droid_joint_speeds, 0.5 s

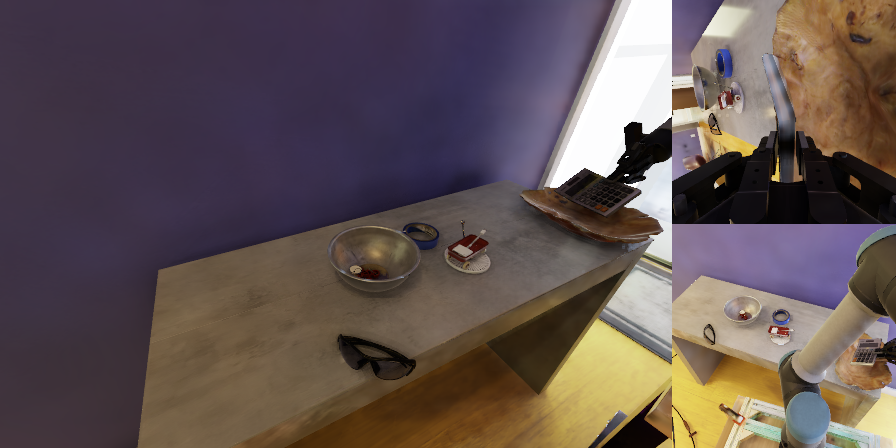R joints -244 -66 110 -87 -61 -63, 386 -216 135, 15 79 -60, -17 -58 -80, 16. Camera 120 759 452, 75 -39 -54, -47 -88 -2

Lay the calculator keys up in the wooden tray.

[-0.01, 0.13, 0.01, -0.05, 0.03, -0.06, 1.00]
